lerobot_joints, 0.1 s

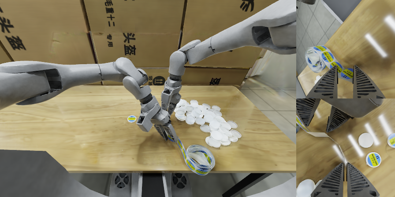R joints 20 -20 -135 -71 24 24 58, 253 -84 46, -12 10 -99, 49 87 3, 7. L joints 14 33 87 -92 45 -62 -31, 107 -89 44, -20 -49 -85, 53 67 -51, 46. Base. Camera -235 23 564, 79 0 -62, 0 -100 1
{"right_j1.pos": 19.6, "right_j2.pos": -20.3, "right_j3.pos": -135.1, "right_j4.pos": -71.5, "right_j5.pos": 24.4, "right_j6.pos": 24.5, "right_j7.pos": 57.7, "right_grip.pos": 6, "left_j1.pos": 13.6, "left_j2.pos": 33.1, "left_j3.pos": 86.6, "left_j4.pos": -91.6, "left_j5.pos": 44.8, "left_j6.pos": -61.7, "left_j7.pos": -30.6, "left_grip.pos": 39, "forward.pos": 0.0, "left.pos": 0.0, "turn_left.pos": 0.0}

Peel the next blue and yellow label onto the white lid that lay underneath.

{"right_j1.pos": 19.6, "right_j2.pos": -20.3, "right_j3.pos": -135.1, "right_j4.pos": -71.5, "right_j5.pos": 24.4, "right_j6.pos": 24.5, "right_j7.pos": 57.7, "right_grip.pos": 7, "left_j1.pos": 12.6, "left_j2.pos": 32.5, "left_j3.pos": 88.0, "left_j4.pos": -90.9, "left_j5.pos": 45.1, "left_j6.pos": -61.6, "left_j7.pos": -29.0, "left_grip.pos": 39, "forward.pos": 0.0, "left.pos": 0.0, "turn_left.pos": 0.0}
